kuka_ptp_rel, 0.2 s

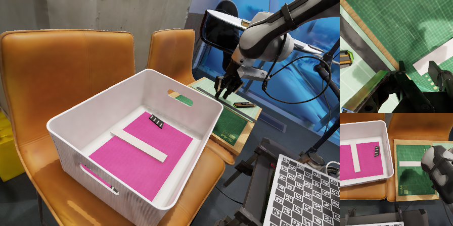R joints -23 44 -5 -101 8 146 2, 584 -306 79, 2 2 -100, 59 81 3, 41. Camera 455 442 440, 33 -73 -60, -77 -57 27

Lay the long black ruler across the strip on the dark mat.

PTP_REL {A1 -2.76, A2 0.52, A3 1.41, A4 0.93, A5 -1.58, A6 -0.14, A7 -8.37}
GRIP(40.8)
